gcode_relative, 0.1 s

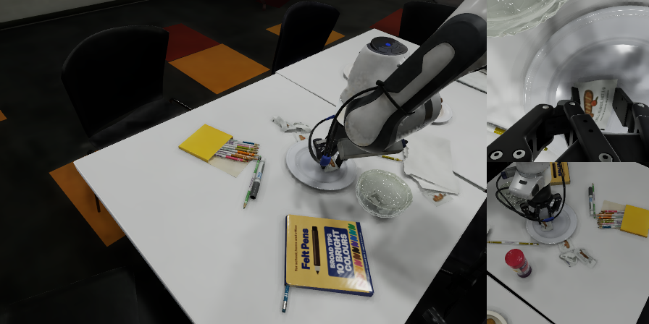R 570 -36 18, 9 -7 -99, 46 89 -2, 39. Camera 258 536 591, 54 -46 -70, -59 -80 8

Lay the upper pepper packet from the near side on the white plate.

G91 G1 X0.0 Y0.0 Z0.0 A0.0 B0.0 C0.0 S31.8
